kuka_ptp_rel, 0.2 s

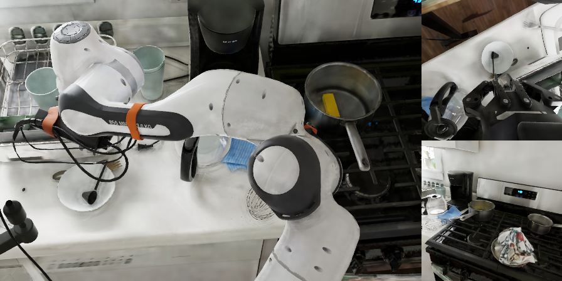R joints -32 49 85 -106 -48 107 83, 489 367 151, -5 8 -100, 30 95 7, 31. Camera -202 42 1183, 58 4 -82, 7 -100 0

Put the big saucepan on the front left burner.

PTP_REL {A1 0.15, A2 -0.37, A3 0.29, A4 0.78, A5 0.58, A6 -0.85, A7 -0.23}
GRIP(44.3)
